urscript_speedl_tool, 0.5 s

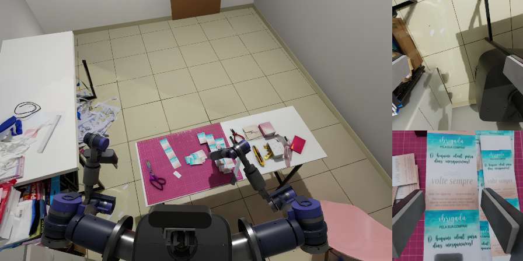R 129 1305 697, -17 86 48, 95 2 30, 51. L -516 1256 582, -2 100 -1, 100 2 -1, 90. Camera 1381, 0 83 55, 100 0 0

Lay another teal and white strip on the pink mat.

speedl(in_tool([0.048, -0.270, 0.033, 0.13, -0.01, -0.26]), a=5) # right
rq_move(118) # right
speedl(in_tool([0.000, 0.000, 0.000, 0.00, 0.00, 0.00]), a=5) # left
rq_move(1) # left
